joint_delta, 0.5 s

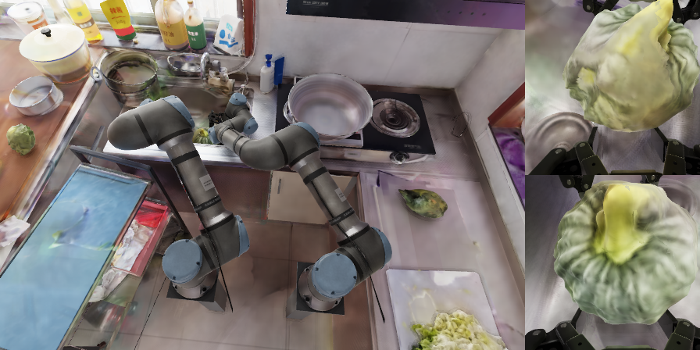R joints -54 -166 -47 -52 115 -61, 709 278 -162, -18 39 -90, 98 17 -12, 88. L joints -54 -150 -76 -58 67 108, 688 417 -155, 5 -46 -89, -94 -32 11, 68. Camera -188 -9 1055, 51 2 -86, 8 -100 2

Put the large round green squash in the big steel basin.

R503496504500500502500 L498498496504498497501
